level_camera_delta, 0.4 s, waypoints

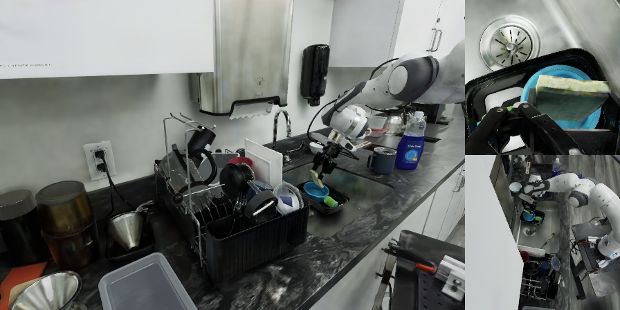R 390 490 1039, -45 89 -7, -14 1 99, 70. Camera 622, 0 35 94, 100 1 0

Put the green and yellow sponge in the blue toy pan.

R496549500501500500460
